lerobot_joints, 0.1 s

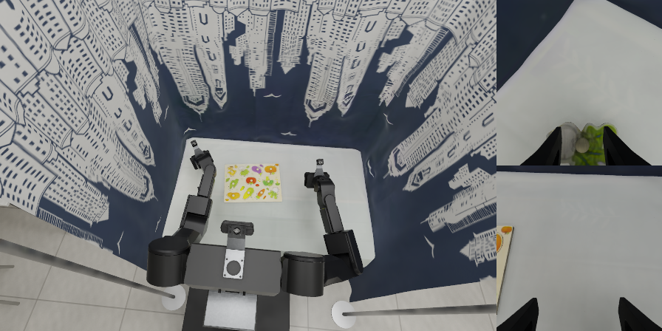R joints -18 37 15 -99 -43 -10 60, 501 -310 127, 69 15 -70, 14 -99 -8, 59. L joints 33 0 -6 65 -2 41 -59, 593 268 50, 55 37 -75, 57 -82 2, 31. Camera -126 -38 1294, 49 3 -87, 8 -100 1
{"right_j1.pos": -18.4, "right_j2.pos": 36.8, "right_j3.pos": 14.8, "right_j4.pos": -98.7, "right_j5.pos": -42.5, "right_j6.pos": -10.1, "right_j7.pos": 60.3, "right_grip.pos": 59, "left_j1.pos": 33.0, "left_j2.pos": 0.0, "left_j3.pos": -6.2, "left_j4.pos": 65.0, "left_j5.pos": -2.3, "left_j6.pos": 40.7, "left_j7.pos": -58.5, "left_grip.pos": 31}

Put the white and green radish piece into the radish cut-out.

{"right_j1.pos": -18.4, "right_j2.pos": 36.7, "right_j3.pos": 14.8, "right_j4.pos": -98.3, "right_j5.pos": -42.4, "right_j6.pos": -10.2, "right_j7.pos": 60.2, "right_grip.pos": 60, "left_j1.pos": 32.3, "left_j2.pos": 0.1, "left_j3.pos": -6.3, "left_j4.pos": 64.7, "left_j5.pos": -1.8, "left_j6.pos": 40.6, "left_j7.pos": -58.6, "left_grip.pos": 32}
